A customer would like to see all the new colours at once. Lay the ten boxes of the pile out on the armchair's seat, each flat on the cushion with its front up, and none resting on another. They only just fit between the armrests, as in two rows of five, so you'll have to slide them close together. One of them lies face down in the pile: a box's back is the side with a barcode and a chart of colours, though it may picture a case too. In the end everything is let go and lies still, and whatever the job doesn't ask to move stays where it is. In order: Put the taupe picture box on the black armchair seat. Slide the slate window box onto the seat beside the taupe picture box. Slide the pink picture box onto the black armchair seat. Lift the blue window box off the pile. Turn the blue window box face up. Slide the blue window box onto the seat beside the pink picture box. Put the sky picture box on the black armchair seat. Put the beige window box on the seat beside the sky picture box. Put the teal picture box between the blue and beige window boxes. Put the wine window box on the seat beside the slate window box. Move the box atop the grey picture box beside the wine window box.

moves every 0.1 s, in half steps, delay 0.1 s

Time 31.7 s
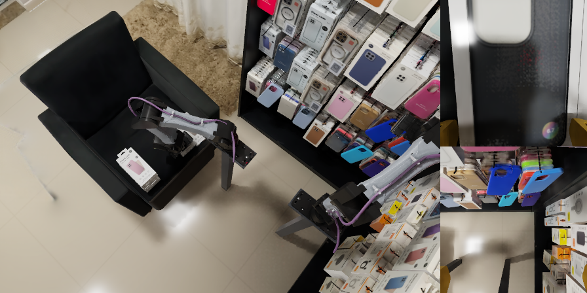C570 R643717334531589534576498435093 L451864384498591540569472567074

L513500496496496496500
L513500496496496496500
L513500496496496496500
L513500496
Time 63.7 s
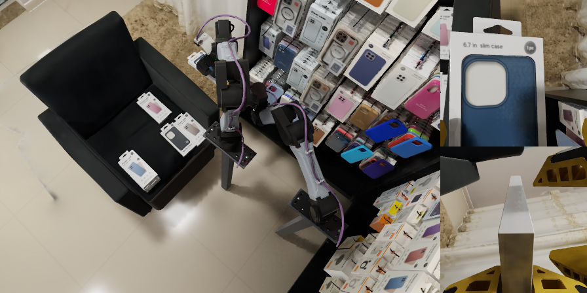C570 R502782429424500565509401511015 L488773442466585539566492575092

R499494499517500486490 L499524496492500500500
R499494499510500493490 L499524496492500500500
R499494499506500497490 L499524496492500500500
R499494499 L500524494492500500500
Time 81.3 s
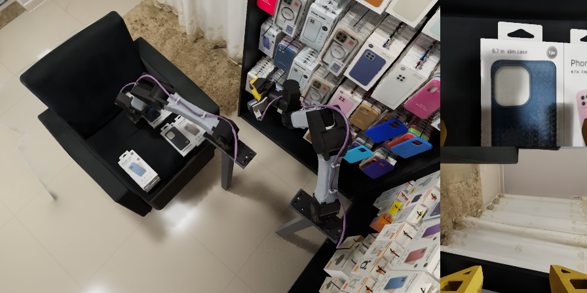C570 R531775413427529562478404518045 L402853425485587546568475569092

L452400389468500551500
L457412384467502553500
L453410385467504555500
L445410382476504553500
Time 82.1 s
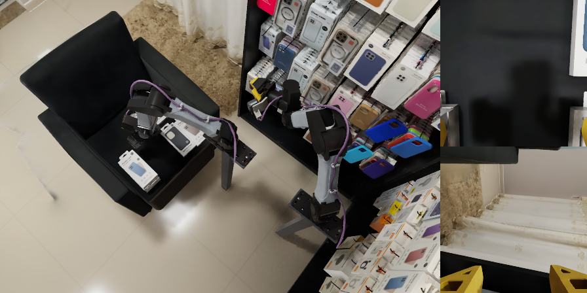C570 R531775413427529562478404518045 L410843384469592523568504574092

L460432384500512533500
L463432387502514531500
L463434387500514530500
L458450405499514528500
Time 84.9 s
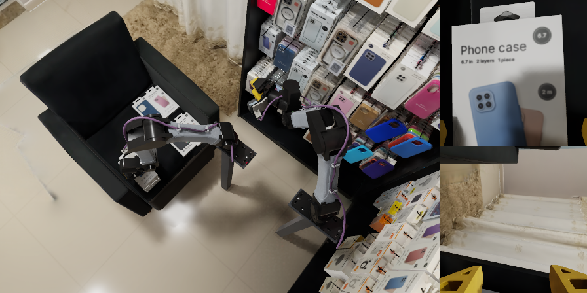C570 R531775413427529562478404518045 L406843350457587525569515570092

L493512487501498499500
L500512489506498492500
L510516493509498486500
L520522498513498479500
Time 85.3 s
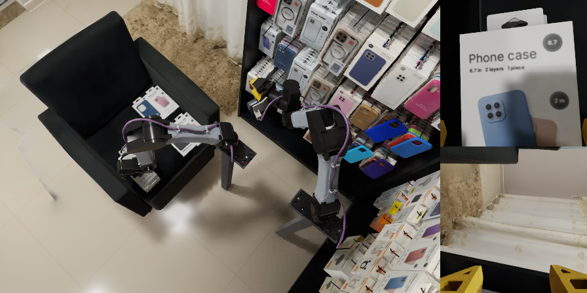C570 R531775413427529562478404518045 L402843349454585525569516571092

L530526505516500477500
L535528505516500474500
L537526504516500474500
L537524504514500476500
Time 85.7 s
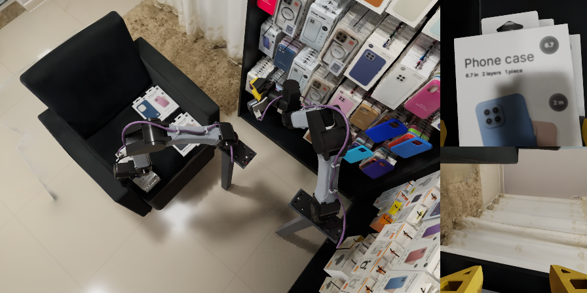C570 R531775413427529562478404518045 L401843348458586529569509571092

L535522505509500481500
L535520505506498483500
L534520507506498486500
L532520505506498486500
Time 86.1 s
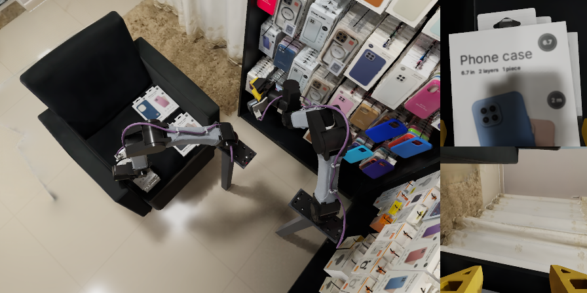C570 R531775413427529562478404518045 L401844348461586532570505572092

L528516504505498487500
L523514504503498489500
L515508505502500493500
L507504502
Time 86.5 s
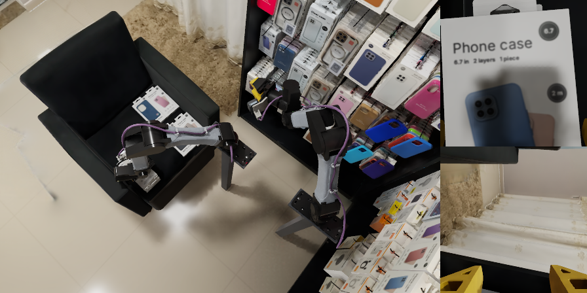C570 R531775413427529562478404518045 L404846348465587533569501572092

hold
hold
hold
hold
L497498500500500500484
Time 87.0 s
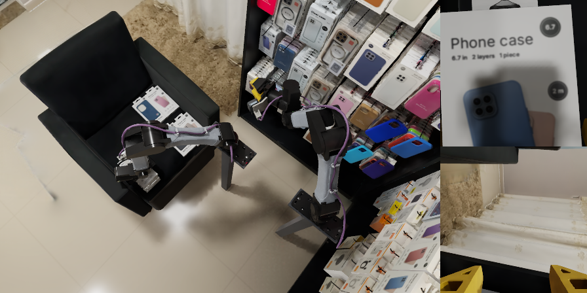C570 R531775413427529562478404518045 L405846348466588534569499572092

L499498501500500500484
L490486504498500504488
L481472506498502507489
L485450525498500504489
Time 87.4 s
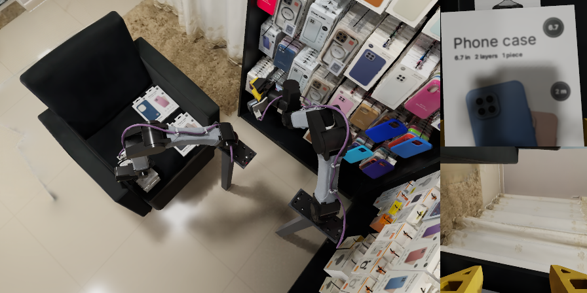C570 R531775413427529562478404518045 L405846348466588534569499572088

L490428539500498500490
L456430571
L413436589
L381452595497496508490
L369460594495492510490
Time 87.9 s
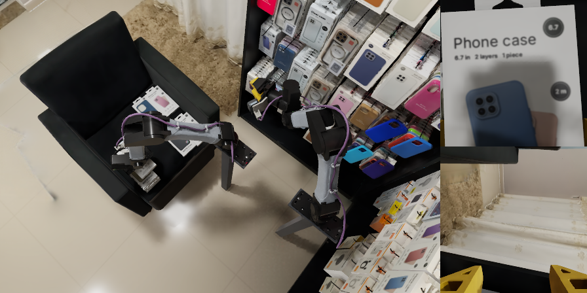C570 R531775413427529562478404518045 L401841361470588536572496569088

L381480589497490506490
L404502587497488497490
L413514586497488491490
L413514586496488493490
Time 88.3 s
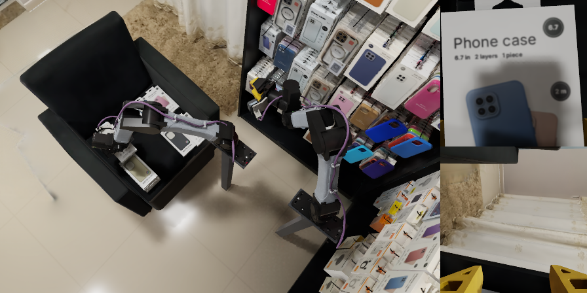C570 R531775413427529562478404518045 L380837378465586537573500568088

L430546563496488496490
L455580539494488497490
L486604508495488494490
L502608493493490493490
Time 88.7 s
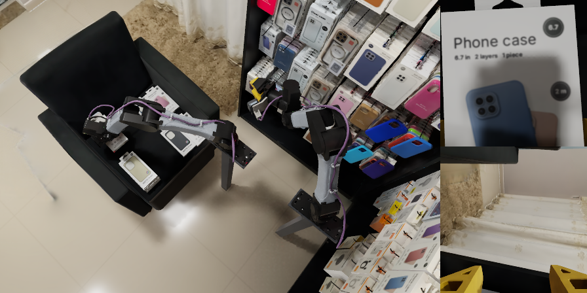C570 R531775413427529562478404518045 L369845390466586538573499568088

L498574486494490497490
L479538489496492507490
L463512493497492511490
L459508494497492514490
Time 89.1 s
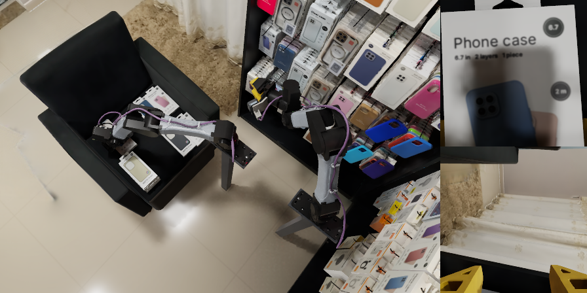C570 R531775413427529562478404518045 L374861390472589536572494569088

L463512493497494514490
L473518492495494510490
L475512491495494510490
L473500492495494510490
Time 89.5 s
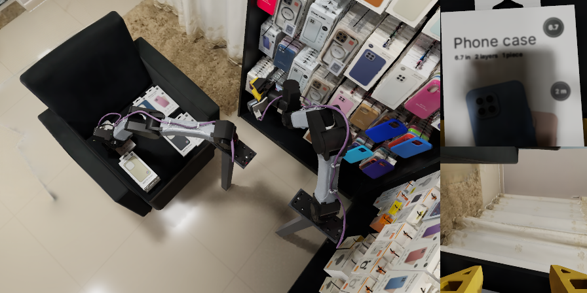C570 R531775413427529562478404518045 L373864390470588536572495570088

L476494492495494510490
L476492492497494508490
L476494492497494508490
L476492492495494510490
L479492492497494508490
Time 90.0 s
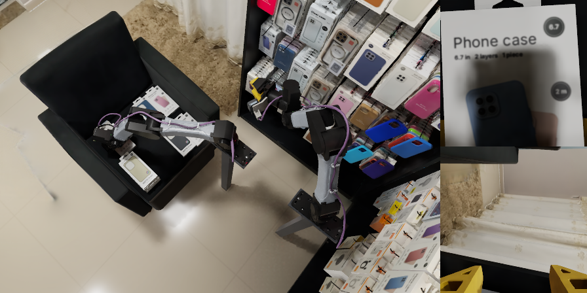C570 R531775413427529562478404518045 L372865390470588536571496570088

L480492494497496508490
L483492497498496507490
L487494498
L490494501
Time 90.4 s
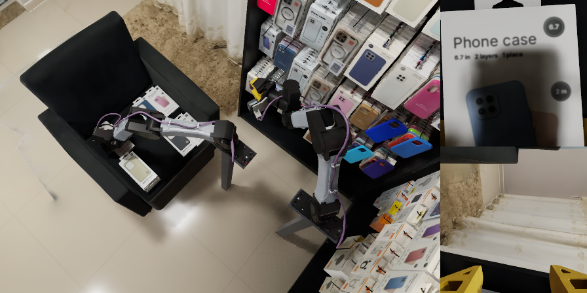C570 R531775413427529562478404518045 L371865389467588533570499572088

L496496501
hold
hold
hold
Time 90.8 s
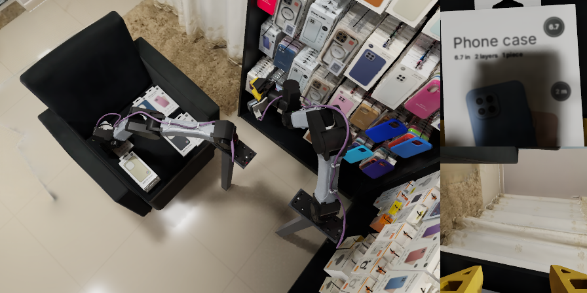C570 R531775413427529562478404518045 L369864389465588533569500572088

hold
hold
L501500501501502499514
L503500500501502499506
L491484503501502501500
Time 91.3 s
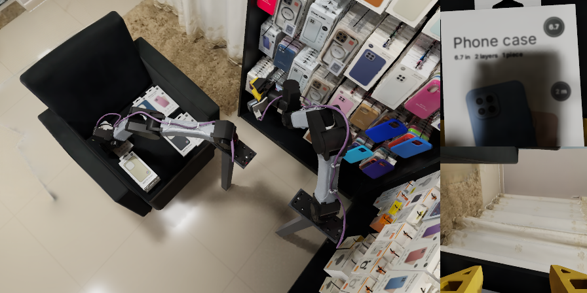C570 R531775413427529562478404518045 L369864389465588533569500572090

L481470504501502504500
L461438509502502511500
L442408514502502517500
L437372532502506523500
L433338549500508527500
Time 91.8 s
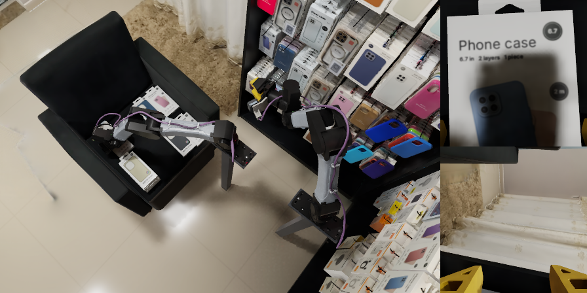C570 R531775413427529562478404518045 L369863389464587533569501572092

L476344512491506519500
L519370474480500513500
L563414436476498506500
L581444414476498503500
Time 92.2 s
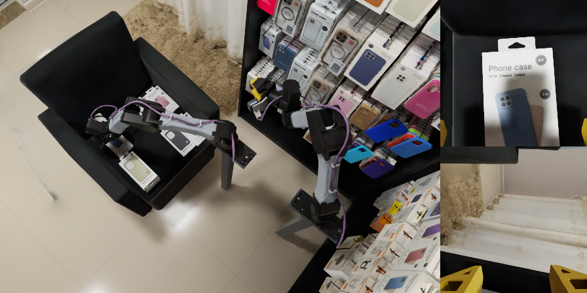C570 R531775413427529562478404518045 L369845389461587531569506572092

L581460402481500506500
L575460392487500512500
L564452396491504517500
L560448403494506520500
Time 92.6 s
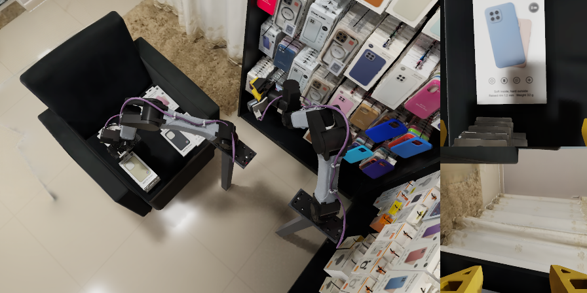C570 R531775413427529562478404518045 L389845373466591523568507573092

L558448413496510520500
L561450419498512518500
L549468430498514518500
L536484439499514517500
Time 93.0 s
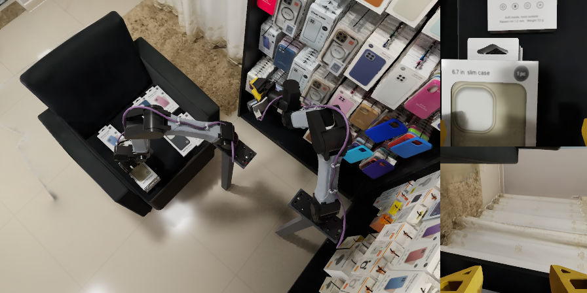C570 R531775413427529562478404518045 L405843357464591520565509575092

L507498463498514515500
L492506486500514514500
L490508504500514508500
L498510513503512503500
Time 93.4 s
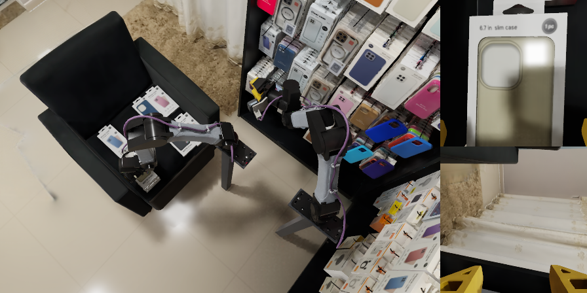C570 R531775413427529562478404518045 L407842348459589519565514575092

L502510514503510500500
L498504513501510501500
L500504511501510501500
L500504511501510501500
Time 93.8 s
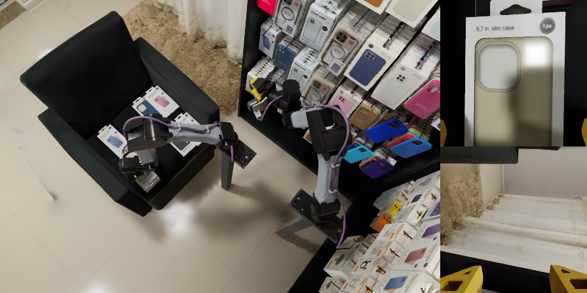C570 R531775413427529562478404518045 L407843348458589520566515573092

L501504510503508500500
L501504507
L503502506
L503502503
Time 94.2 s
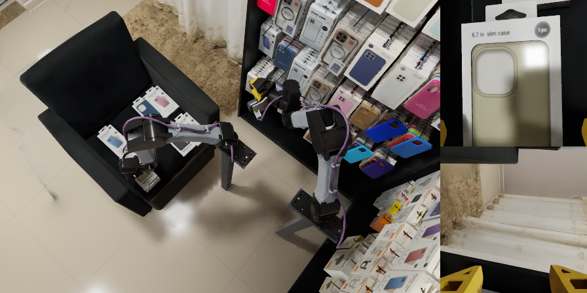C570 R531775413427529562478404518045 L406843349458588522569515571092

L504502502
L504502502
L504502502
L504502502
L504502502
L504502502
L504502502
L504502502
L504502502
hold
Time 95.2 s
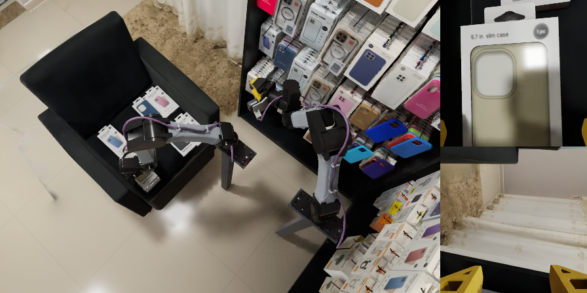C570 R531775413427529562478404518045 L406843349458588523569514571092

hold
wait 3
L502510496
L502518493500498500500
L500522494
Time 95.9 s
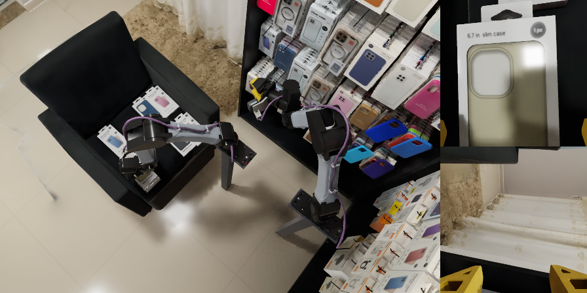C570 R531775413427529562478404518045 L407844350459588523569513571092

L496522493
L488512490497498506500
L478506485497498508500
L474500484497498508500
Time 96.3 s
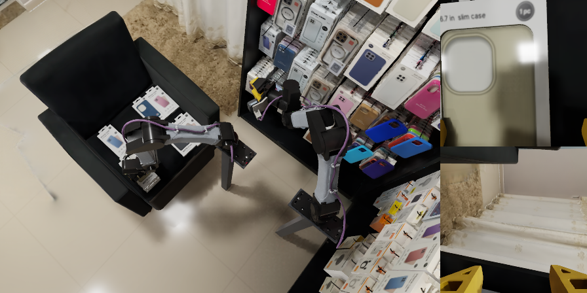C570 R531775413427529562478404518045 L409849350462590523570511571092

L474498481498498507500
L481500485503498503500
L489502488507498496500
L497506491512498492500
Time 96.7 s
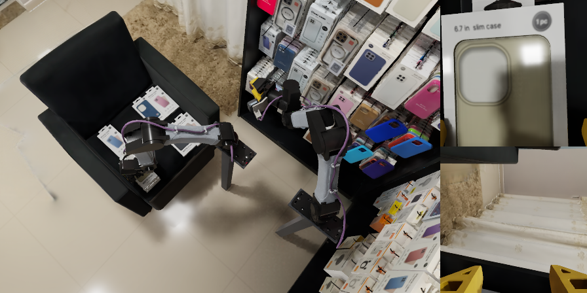C570 R531775413427529562478404518045 L406849349461589523569512571092

L506508495515498486500
L510510496516500485500
L513508496516500485500
L511504498512500489500
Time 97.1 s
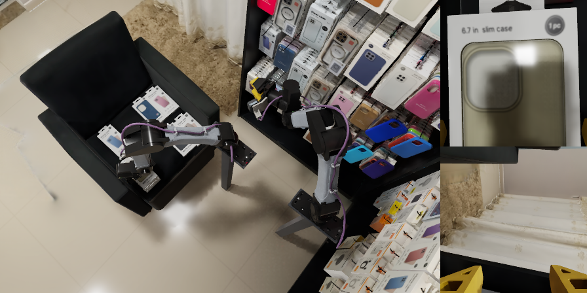C570 R531775413427529562478404518045 L404850349464589528569505572092

L511502498509500492500
L513502499506500495500
L509502497
L504502496
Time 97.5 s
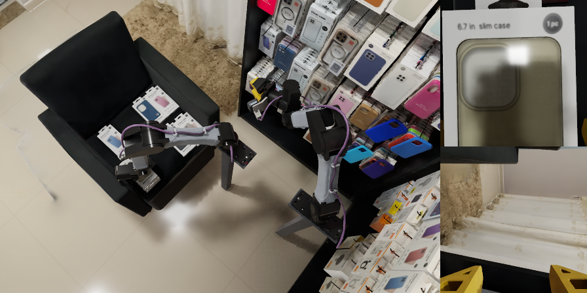C570 R531775413427529562478404518045 L405850349467589531569501572092

L503502494
L502500496
hold
hold
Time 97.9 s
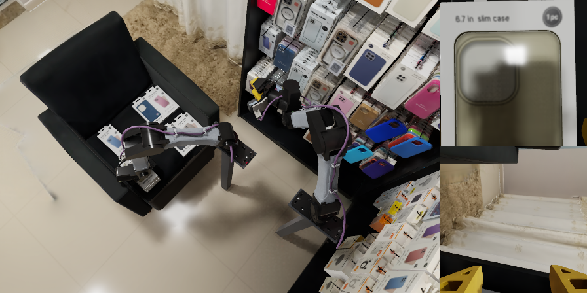C570 R531775413427529562478404518045 L406850348468589532569499572092

hold
hold
L497498500499500501484
L497500500499500501484
